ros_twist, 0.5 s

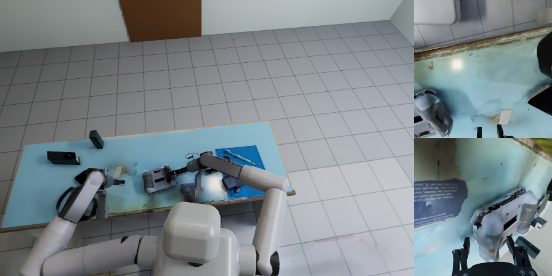R 405 170 45, 0 70 -71, -40 65 65, 62. L 317 418 106, 34 2 -94, -5 100 0, 26. Camera -99 -23 1244, 53 2 -85, 8 -100 2

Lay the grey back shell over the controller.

right_twist: {linear: {x: 0.000, y: -0.024, z: 0.034}, angular: {x: 0.00, y: 0.00, z: 0.00}}
right_gripper: {position: 0.063}
left_twist: {linear: {x: 0.000, y: 0.000, z: 0.000}, angular: {x: 0.00, y: 0.00, z: 0.00}}
left_gripper: {position: 0.025}
